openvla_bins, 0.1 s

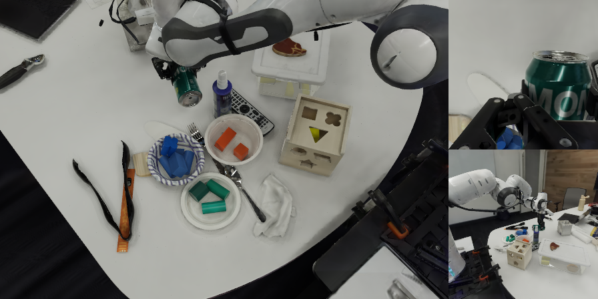R -108 -190 989, -2 43 90, 94 -30 16, 58. Camera 918, 0 -45 -89

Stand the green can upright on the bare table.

129 123 113 126 132 135 169
